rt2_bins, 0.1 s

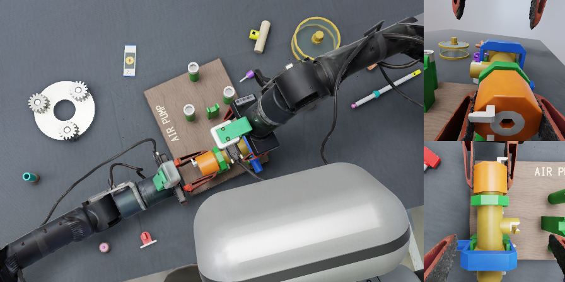R 310 -19 150, -7 42 -91, 98 18 1, 74. L 285 54 78, 17 -98 0, -98 -17 7, 43. Camera 166 75 1037, 17 -5 -98, -26 -96 0

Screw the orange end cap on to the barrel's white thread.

0 128 128 128 128 128 128 47 128 128 128 131 115 129 255
